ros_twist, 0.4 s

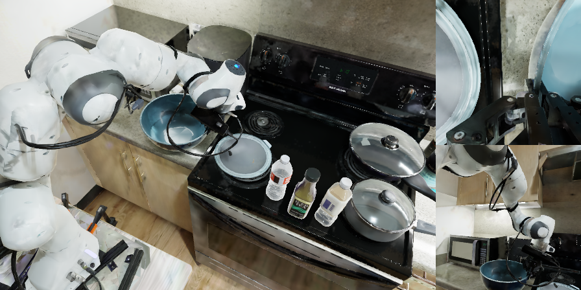R 572 -192 46, 2 29 -96, 5 95 29, 6. Camera -129 -550 853, 60 27 -75, 42 -91 1

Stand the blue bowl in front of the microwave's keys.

twist: {linear: {x: 0.001, y: 0.000, z: 0.052}, angular: {x: 0.00, y: 0.00, z: 0.00}}
gripper: {position: 0.000}
